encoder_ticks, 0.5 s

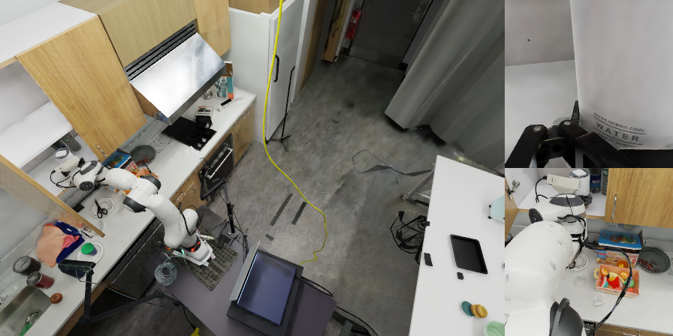R joints 10 19 -1 -89 -97 164 -78, 831 139 566, 96 -13 -26, -13 -99 1, 81. Camera -697 215 1871, 35 -47 -81, -80 -60 0
2156,2260,2039,1040,939,3914,1158,81

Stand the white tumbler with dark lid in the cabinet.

2157,2278,2034,1066,914,3937,1185,69
